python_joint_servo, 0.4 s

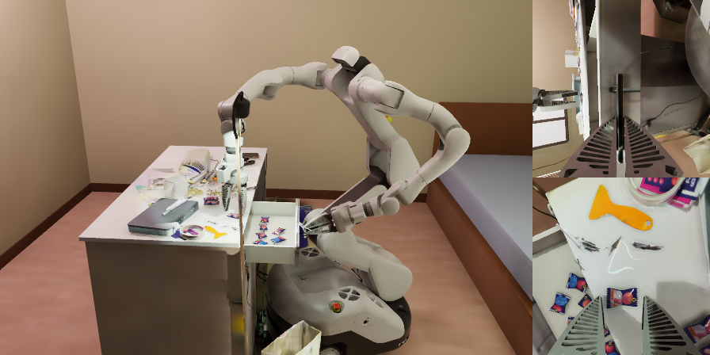R joints 45 11 -122 -39 128 -74 -8, 514 39 138, 0 -1 -100, 67 -74 1, 66. L joints 119 26 -1 -120 83 -7 20, 250 159 62, 84 -39 -37, -34 16 -93, 9. Camera 985 1683 896, -33 -88 -34, -94 35 0
right.servo_j([0.784, 0.193, -2.128, -0.679, 2.228, -1.289, -0.142])
right.gripper.move(0.066)
left.servo_j([2.083, 0.447, -0.011, -2.087, 1.457, -0.116, 0.341])
left.gripper.move(0.009)

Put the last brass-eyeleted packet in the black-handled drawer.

right.servo_j([0.774, 0.198, -2.160, -0.684, 2.241, -1.258, -0.131])
right.gripper.move(0.067)
left.gripper.move(0.006)
